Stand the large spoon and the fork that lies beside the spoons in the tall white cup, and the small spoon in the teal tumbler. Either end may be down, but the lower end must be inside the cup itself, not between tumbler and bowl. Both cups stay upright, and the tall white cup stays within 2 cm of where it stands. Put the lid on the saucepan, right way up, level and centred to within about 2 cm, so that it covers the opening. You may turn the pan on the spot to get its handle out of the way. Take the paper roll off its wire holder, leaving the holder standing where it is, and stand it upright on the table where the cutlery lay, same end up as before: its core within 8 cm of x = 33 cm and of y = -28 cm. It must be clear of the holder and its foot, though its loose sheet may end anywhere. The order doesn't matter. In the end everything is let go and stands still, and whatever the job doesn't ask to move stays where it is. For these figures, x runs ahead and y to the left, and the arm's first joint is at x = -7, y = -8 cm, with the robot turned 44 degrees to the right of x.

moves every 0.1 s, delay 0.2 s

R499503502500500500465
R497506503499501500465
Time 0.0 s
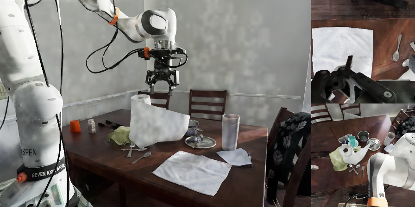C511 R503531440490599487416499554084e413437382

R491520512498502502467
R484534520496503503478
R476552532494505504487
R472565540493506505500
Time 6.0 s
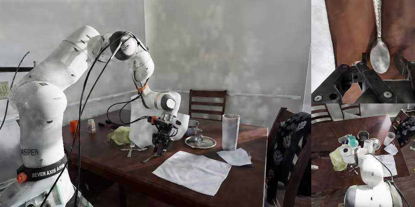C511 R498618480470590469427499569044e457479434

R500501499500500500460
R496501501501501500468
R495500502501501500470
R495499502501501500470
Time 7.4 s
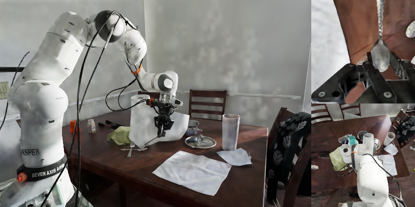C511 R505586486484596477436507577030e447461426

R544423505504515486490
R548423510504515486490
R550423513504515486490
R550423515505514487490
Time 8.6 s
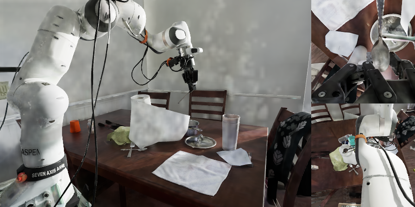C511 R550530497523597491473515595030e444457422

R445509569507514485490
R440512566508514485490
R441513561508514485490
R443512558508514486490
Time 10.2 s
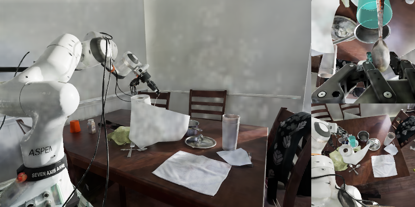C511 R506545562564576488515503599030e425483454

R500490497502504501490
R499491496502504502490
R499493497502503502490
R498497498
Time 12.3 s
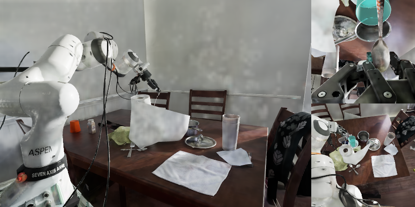C511 R506542561562577487519501598030e426484454

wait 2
R503500501499501497490
R506500500499502495490
R515501498497505489490
R524502496496509483490
R531504495496509482490
R534505499497508484490
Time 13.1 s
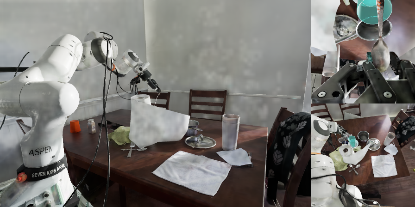C511 R508542559564575484521502598030e426486455

R527510502499505488490
R521512504500503491490
R513522505500502493490
R508529507500501494490
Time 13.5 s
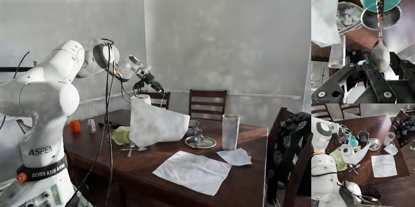C511 R515546557569569479527503596030e427491457

R505540509501500494490
R504548510501500494490
R504553510501499494490
R503554509501499495490
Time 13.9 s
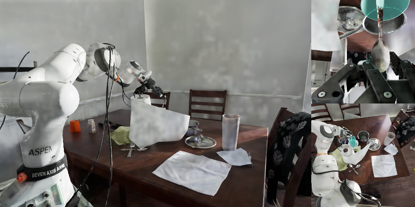C511 R516557556570568477528503596030e427496458

R503547508501499495490
R503540508501499495490
R504530508502499495490
R504524508502499495490
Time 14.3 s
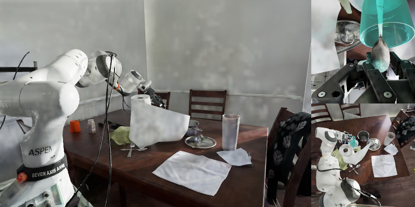C511 R515571557570568477528504596030e428502460

R504516509502499495490
R505511508501499495490
R505506509501499495490
R505503509502499495490
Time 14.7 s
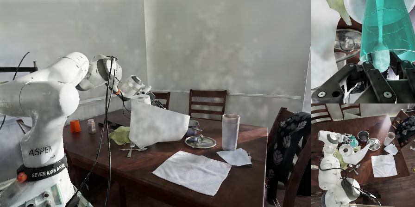C511 R514579556570567476529504596030e428506460

R506501509502499495490
R506500509502499495490
R506500509501499495490
R506500509501499495490
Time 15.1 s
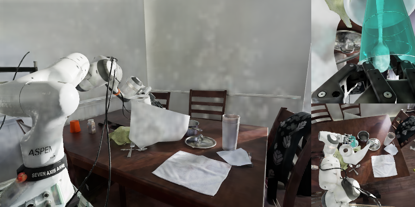C511 R514580557570567476529504596030e428507461

R505500508501499496490
R504500506501499497490
R502498504501500498514
R501497503501500499509
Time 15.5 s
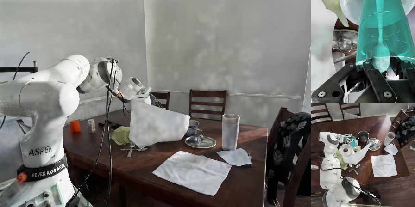C511 R515581558572565477528502596030e428509461

R500497501500500500510
R500498499
R500499498
R500501497
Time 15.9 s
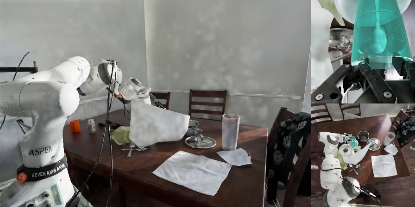C511 R516580559573564479528501596040e428511461

R499501497
R499501497
R498501498
R498500498
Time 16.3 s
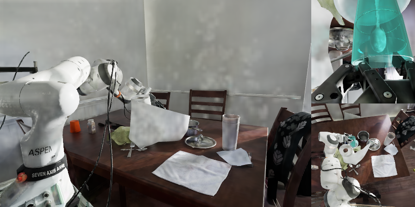C511 R516580559573564478528500596040e428511461

R498500499
R498500500
R498500500
R498500500
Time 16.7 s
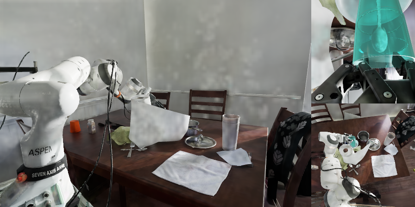C511 R516580559573564478528501596040e428511461

R498501500
R498501500
hold
hold
hold
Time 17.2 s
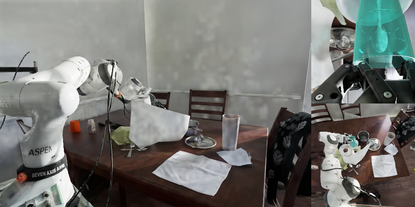C511 R516580559573564478528502596040e428511461

hold
R499497500
R498495500
R494482501
R490470502
R485450501500498502500
R482435499499496503500
R482422492496492506500
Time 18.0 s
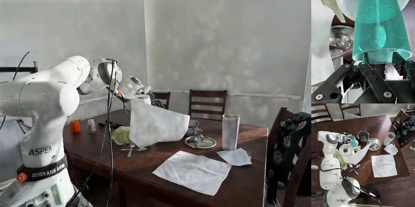C511 R515576560573564478527501596040e428508461

R483417484494488508500
R483418475492485510500
R482421468491483511500
R477440455491481512500
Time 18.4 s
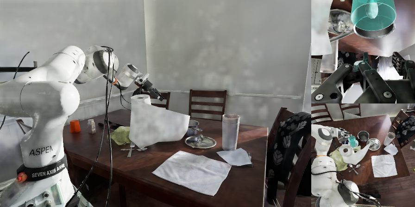C511 R511550561572567483517506598040e424491457

R472457443491479512500
R466480427491478512500
R460497412491477513500
R454514397489477514500
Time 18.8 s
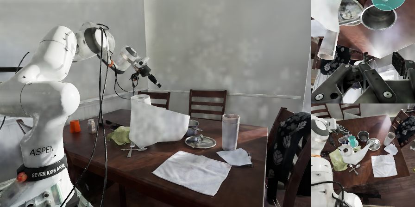C511 R507531554568573489501513599040e422471446

R449532381487477515500
R447549372484477515500
R445559368483476516500
R444560370484476516500
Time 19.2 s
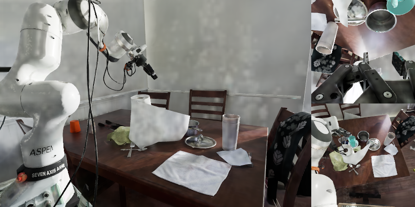C511 R498518535561579501477517596040e419449421

R445549376487476515500
R449532390491476514500
R453516402495476513500
R458523422495473515500
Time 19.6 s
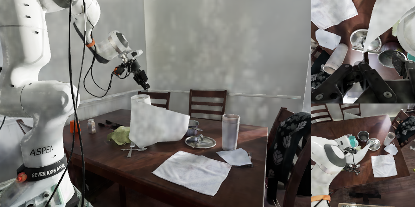C511 R485531505550586496457529586040e417440397

R461537437495471518500
R466559459493468520500
R471574476492467521500
R474584490490466521510
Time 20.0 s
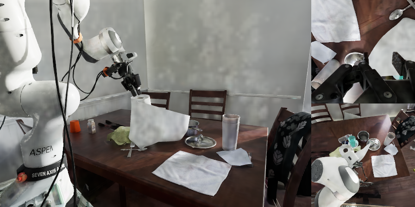C511 R473537483538593498432529568040e416438376

R476587497489466520510
R480588501489467519508
R483589503489468518500
R489587505493472514500
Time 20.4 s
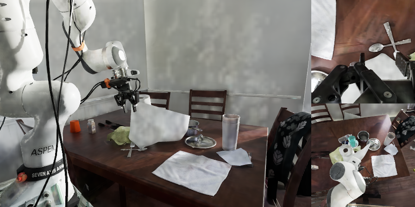C511 R462562476514599496406514531050e418438383

R496585506497477510500
R504580509504485505500
R509577510510491501500
R511568509512496498500
